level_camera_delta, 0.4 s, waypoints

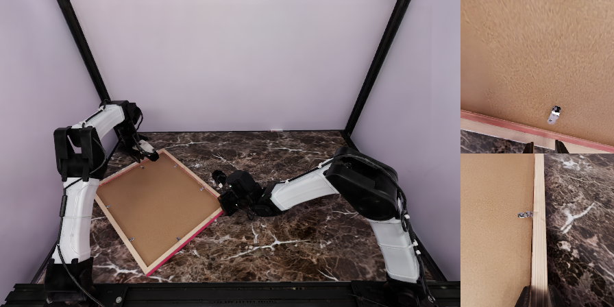R -37 646 490, -56 62 55, 70 0 71, 14. L -384 621 673, 0 100 5, -45 4 -89, 16. Camera 671, -1 66 75, 100 1 0

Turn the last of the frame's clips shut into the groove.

R500500500500500500486 L500515495495499500501
